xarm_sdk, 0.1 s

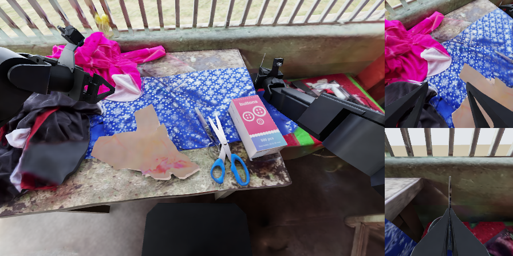R 802 -285 152, 99 10 -10, 10 -99 0, 2. L 531 273 322, 57 -30 -76, -47 -88 -1, 73. Base. Camera 220 23 627, 50 0 -86, 0 -100 0
right.set_servo_cartesian([801.9, -285.1, 151.8, -178.1, -84.4, 4.2])
right.set_gripper_position(18)
left.set_servo_cartesian([531.3, 273.2, 321.7, -179.4, -40.4, -28.6])
left.set_gripper_position(619)
base.move(0.0, 0.0, 0.0)

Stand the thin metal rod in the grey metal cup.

right.set_servo_cartesian([799.7, -281.3, 147.3, -178.1, -84.1, 4.5])
right.set_gripper_position(0)
left.set_servo_cartesian([531.1, 273.3, 321.8, -179.4, -40.3, -28.6])
left.set_gripper_position(626)
